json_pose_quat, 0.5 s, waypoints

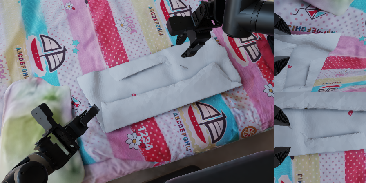R 504 -247 123, 3 23 -97, 100 -6 2, 45. L 405 143 74, 52 -53 -67, 2 -78 63, 44. Camera 160 54 929, 29 -10 -95, -34 -94 0
{"right": {"position": [0.504, -0.247, 0.123], "rotation": [0.073, -0.722, -0.682, -0.093], "gripper": 0.045}, "left": {"position": [0.405, 0.143, 0.074], "rotation": [0.319, 0.909, 0.099, 0.250], "gripper": 0.044}}

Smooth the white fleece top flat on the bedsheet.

{"right": {"position": [0.525, -0.113, 0.084], "rotation": [0.047, -0.696, -0.712, -0.081], "gripper": 0.046}, "left": {"position": [0.391, 0.198, 0.170], "rotation": [0.255, 0.934, 0.075, 0.239], "gripper": 0.046}}
